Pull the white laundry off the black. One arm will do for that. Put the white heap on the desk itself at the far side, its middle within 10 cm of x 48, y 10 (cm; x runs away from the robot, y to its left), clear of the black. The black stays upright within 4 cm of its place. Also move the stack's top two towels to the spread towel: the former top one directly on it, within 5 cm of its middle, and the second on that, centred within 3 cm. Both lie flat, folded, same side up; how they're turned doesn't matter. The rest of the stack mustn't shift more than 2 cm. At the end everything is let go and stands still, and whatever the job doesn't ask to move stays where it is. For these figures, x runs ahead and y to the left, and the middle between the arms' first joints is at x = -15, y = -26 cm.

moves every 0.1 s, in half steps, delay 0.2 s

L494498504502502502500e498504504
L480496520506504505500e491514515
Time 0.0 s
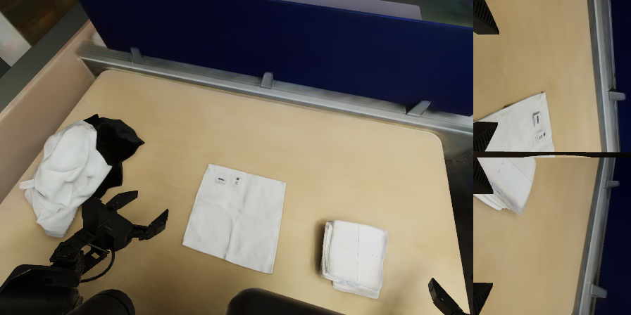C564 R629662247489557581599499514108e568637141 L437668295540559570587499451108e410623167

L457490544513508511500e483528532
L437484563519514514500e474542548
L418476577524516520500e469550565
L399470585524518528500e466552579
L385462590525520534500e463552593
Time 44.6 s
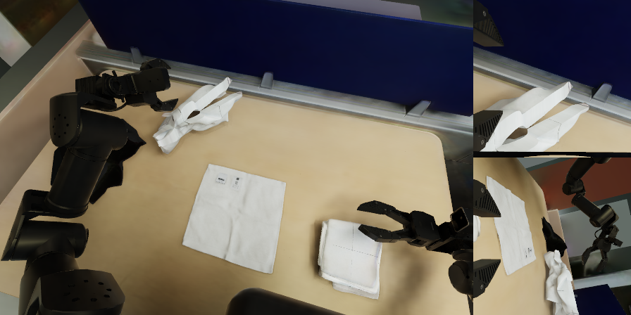C564 R585666280404514525527515595060e623624188 L448632376530562573514572433086e398630261

R500504496519500492500
hold
hold
hold
hold
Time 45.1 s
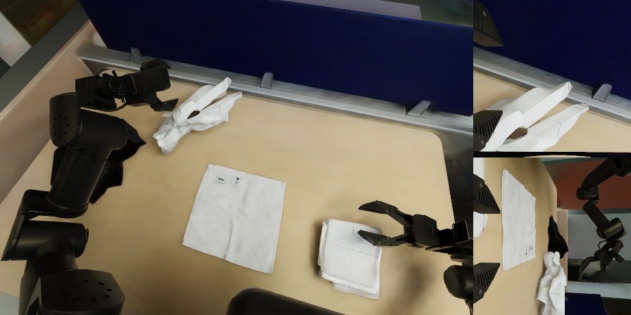C564 R584667279405516526526500596067e621626188 L448632376530562573514572433086e398630261

R500508500498500502491
R500516500497498506491
R500520500497498508483
R500518504499500508487
R500510504498500504492
R498510504498500504487
R500512502498498504489
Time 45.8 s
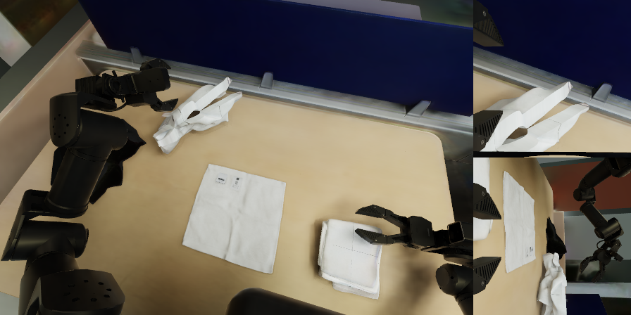C564 R585671279404512525525503597049e618630191 L448632376530562573514572433086e398630261

R498514502498498504492e497504518
R498510504500500504488e499500516
R500512500498500504490
R502510500498500504492
R498508502
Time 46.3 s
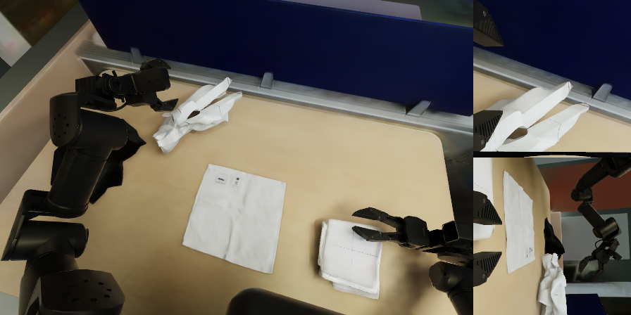C564 R585674279403509524525505597033e617632194 L448632376530562573514572433086e398630261

R498506502
R498508500
R498508500
R498508502e501496514
R498508502e503496516
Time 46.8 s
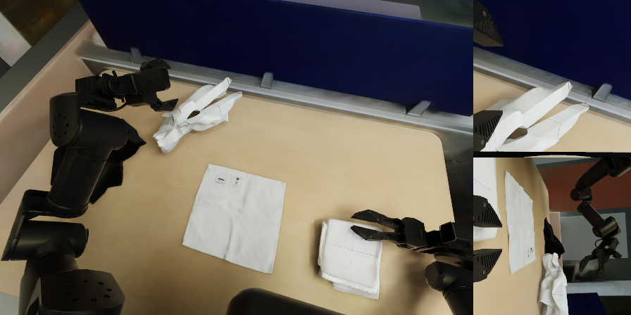C564 R585677279403508524525506597030e616633196 L448632376530562573514572433086e398630261

R500510500
R502508500
R500508500
R498508500
R498508500
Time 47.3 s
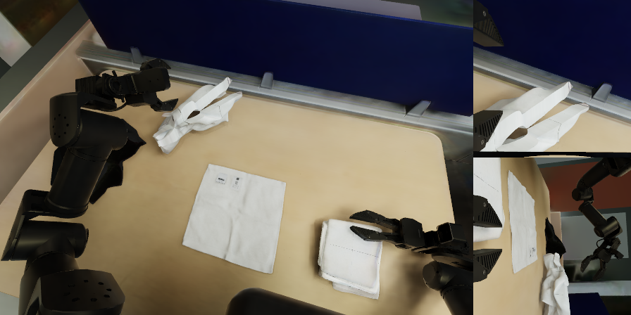C564 R585679279403508524525506597030e615633198 L448632376530562573514572433086e398630261

R498506500500498500471
R496504498498498500471
R498502500498500500480
R498500500500500500492
R500500498500498500492
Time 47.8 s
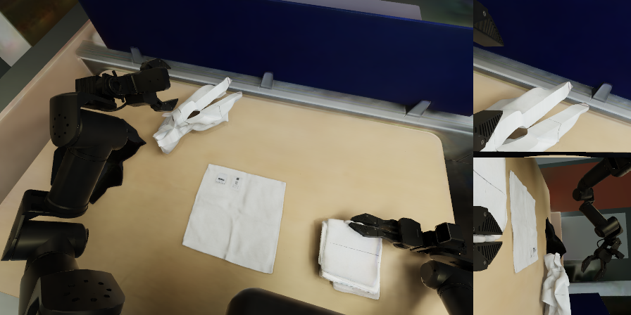C564 R585680279403508524525506597009e615634199 L448632376530562573514572433086e398630261

R500500498500498500492
hold
hold
hold
hold
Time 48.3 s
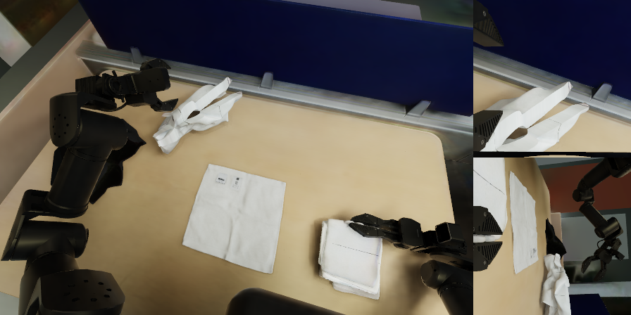C564 R585680279403508524524506597009e615634199 L448632376530562573514572433086e398630261

hold
hold
hold
hold
R500488498502500500492
R500476496506500500492
